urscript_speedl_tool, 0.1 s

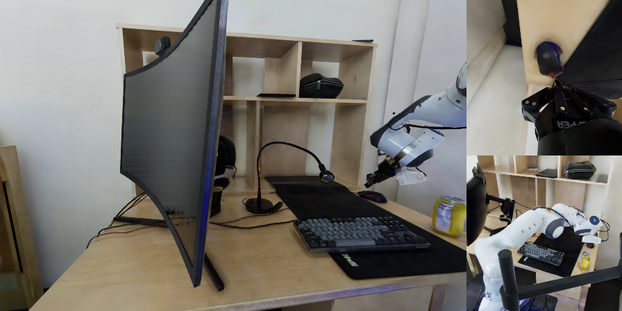R 662 295 873, -18 79 58, -96 0 -30, 0. Camera 362, 0 17 99, 100 -1 0

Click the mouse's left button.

speedl(in_tool([0.017, 0.000, 0.020, 0.00, 0.00, 0.00]), a=5)
rq_move(255)
